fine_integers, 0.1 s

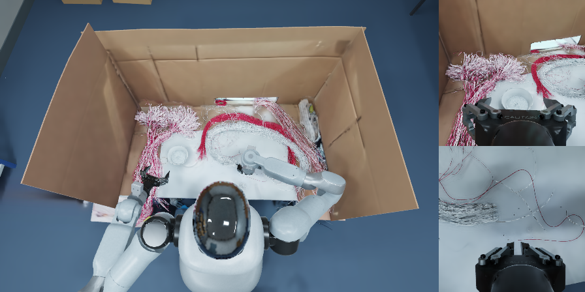R 333 -123 51, 2 1 -100, -24 -97 -2, 14. L 305 319 229, 79 -22 -56, -28 -96 -1, 101. Camera -17 3 1393, 36 1 -93, 3 -100 0
33314,-12295,5130,-31038,3782,-255,1376,30491,31936,22863,26471,-3800,13978,10100

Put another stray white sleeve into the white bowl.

32870,-15357,3474,-31176,4204,-43,1414,30491,31936,22863,26471,-3800,13978,10100
